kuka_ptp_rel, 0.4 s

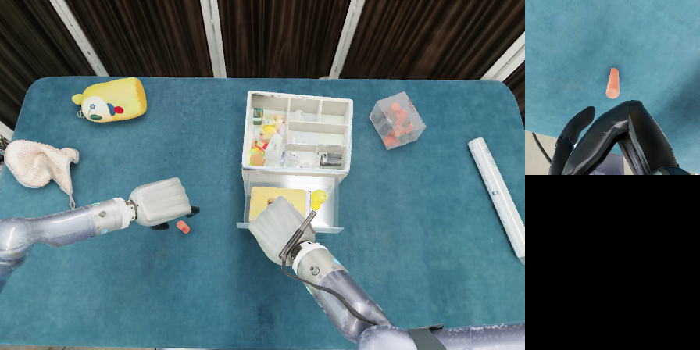R joints 77 -63 23 -126 9 51 -85, 359 -50 203, -29 12 -95, 73 66 -15, 31, tips -25 97 110, -43 125 132, -38 81 81, -50 80 67, -57 81 48. L joints -35 -93 -63 -54 41 -46 104, 429 171 90, -30 -15 -94, 46 -89 -1, 41, tips 16 91 121, 35 126 142, 32 78 86, 43 79 71, 57 78 60. Camera 244 -17 863, 36 0 -93, 2 -100 0

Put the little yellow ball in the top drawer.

R: PTP_REL {A1 2.99, A2 6.71, A3 -7.61, A4 14.39, A5 14.62, A6 -14.79, A7 -4.11}
R: GRIP(0.0)
L: GRIP(37.7)
